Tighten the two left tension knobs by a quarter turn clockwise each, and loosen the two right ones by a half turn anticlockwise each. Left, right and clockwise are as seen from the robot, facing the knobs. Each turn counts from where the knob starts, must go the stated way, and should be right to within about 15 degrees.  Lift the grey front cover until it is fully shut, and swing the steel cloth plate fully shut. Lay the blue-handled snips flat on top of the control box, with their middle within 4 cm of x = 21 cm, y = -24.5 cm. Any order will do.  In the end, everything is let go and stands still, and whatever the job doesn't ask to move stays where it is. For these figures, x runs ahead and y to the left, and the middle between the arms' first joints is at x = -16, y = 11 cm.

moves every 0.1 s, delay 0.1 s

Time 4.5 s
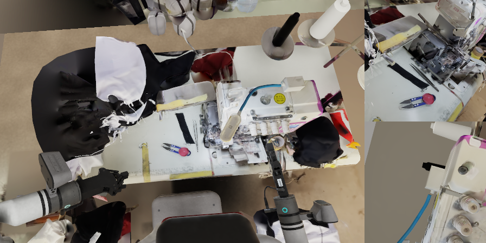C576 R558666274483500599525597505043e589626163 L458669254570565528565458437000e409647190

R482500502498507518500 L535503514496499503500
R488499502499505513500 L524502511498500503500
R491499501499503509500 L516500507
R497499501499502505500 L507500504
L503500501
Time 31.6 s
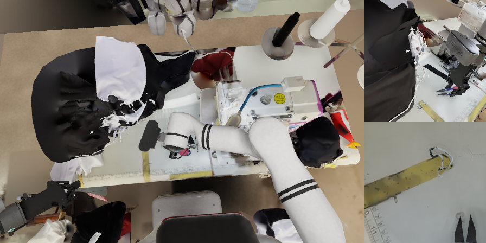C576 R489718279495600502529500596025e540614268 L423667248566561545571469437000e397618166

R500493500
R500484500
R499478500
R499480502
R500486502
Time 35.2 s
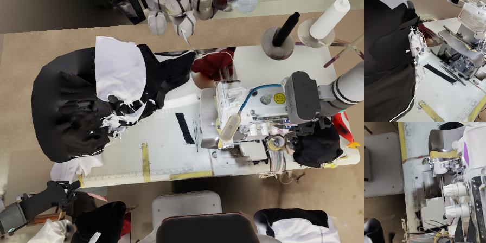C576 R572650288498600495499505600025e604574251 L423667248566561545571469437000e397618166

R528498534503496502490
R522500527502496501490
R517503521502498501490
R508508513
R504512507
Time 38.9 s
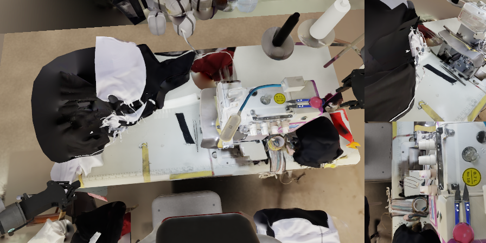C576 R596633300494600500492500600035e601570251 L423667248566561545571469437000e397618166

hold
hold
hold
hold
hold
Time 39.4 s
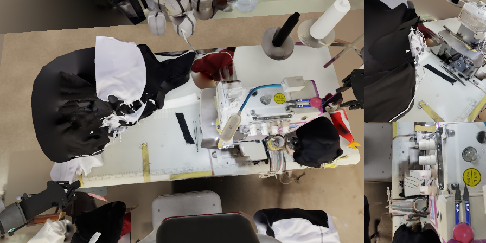C576 R596633300494600500492500600035e601570251 L423667248566561545571469437000e397618166

hold
hold
hold
hold
hold
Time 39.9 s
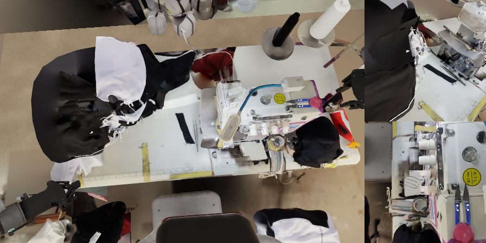C576 R596633300494600500492500600035e601570251 L423667248566561545571469437000e397618166

done
